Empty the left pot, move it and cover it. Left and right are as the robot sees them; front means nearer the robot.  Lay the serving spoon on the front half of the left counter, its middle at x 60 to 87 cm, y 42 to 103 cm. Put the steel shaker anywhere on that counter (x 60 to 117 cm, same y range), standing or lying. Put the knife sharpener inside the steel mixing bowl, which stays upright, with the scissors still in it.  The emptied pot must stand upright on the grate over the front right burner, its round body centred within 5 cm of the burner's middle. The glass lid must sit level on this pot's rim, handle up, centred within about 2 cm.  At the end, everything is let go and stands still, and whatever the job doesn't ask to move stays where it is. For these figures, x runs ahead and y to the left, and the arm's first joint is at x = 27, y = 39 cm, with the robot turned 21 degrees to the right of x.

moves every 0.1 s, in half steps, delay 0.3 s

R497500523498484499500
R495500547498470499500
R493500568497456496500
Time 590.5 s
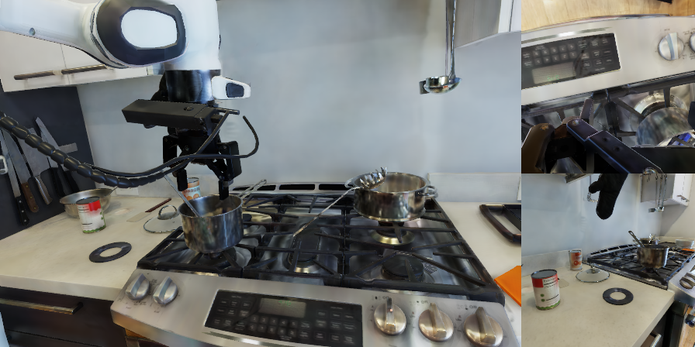C515 R469548387493599509412490546088e374474315

R497498579497450496500
R501496583497448496500
R506496583498448495500
R506494583498448495500
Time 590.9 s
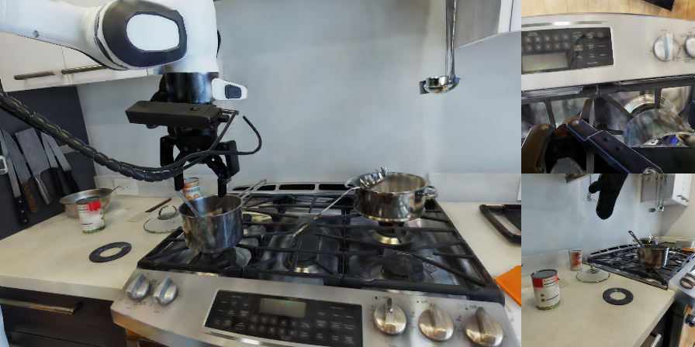C515 R466548392492599507406490534088e376474315

R505494585498446495500
R505494585498446495500
R506494586498446495500
R506494586500446496500
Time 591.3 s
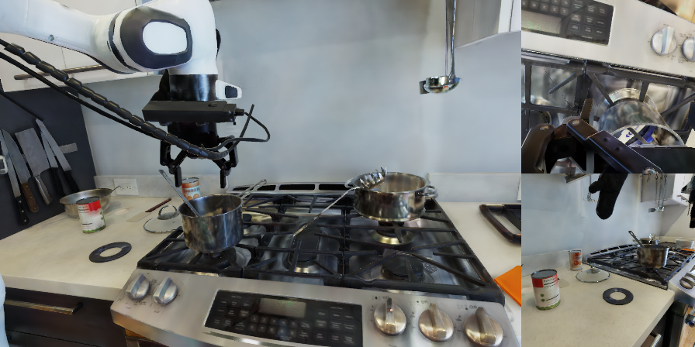C515 R464548405493600503400493505088e382472321

R506494588500446496500
R506494588500446496500
R503494589501446494500
R503494589503446495500
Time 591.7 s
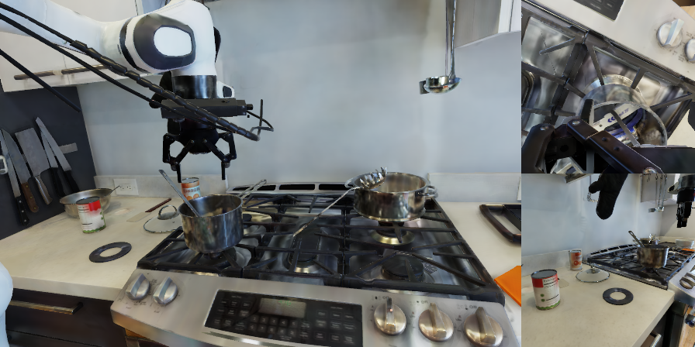C515 R463549416495600501402495479088e387470327

R503494589503448495500
R505494585502450496500
R504494578502456496500
R506494570502462496500
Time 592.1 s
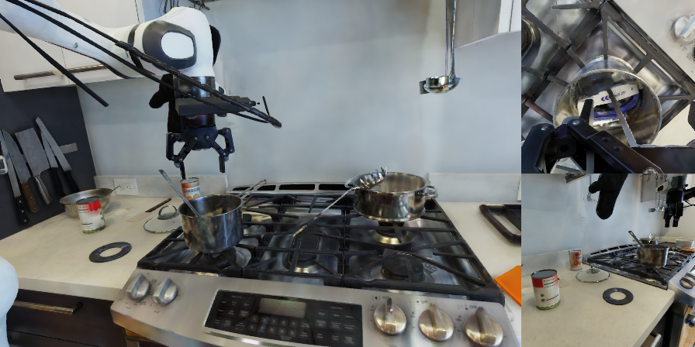C515 R462549428497600499411497454088e391470334

R506494550503474499500
R505494543503478499500
R506494537504480500500
R505494536504482500500
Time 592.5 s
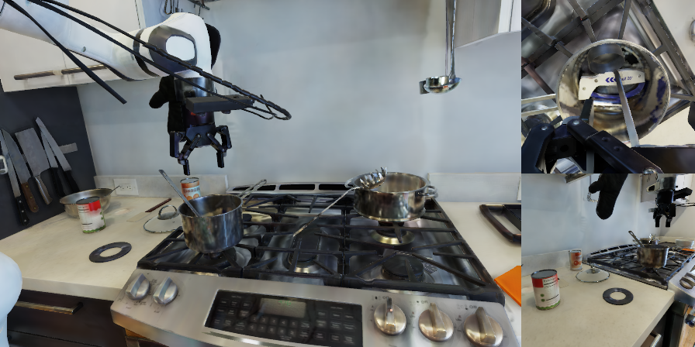C515 R461549437499600498422498437088e393470340

R503494535504482500500
R503494535504484500500
R502494537504484500500
R502494537504484500500
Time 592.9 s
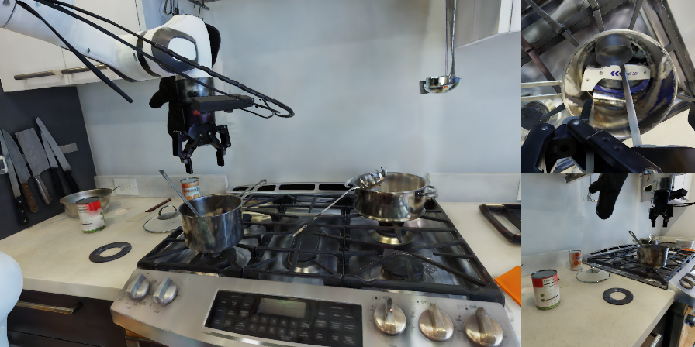C515 R461549440500600498428499431088e394470342

R501494530504488500500
R502496523503492499500
R505496518
R504494515
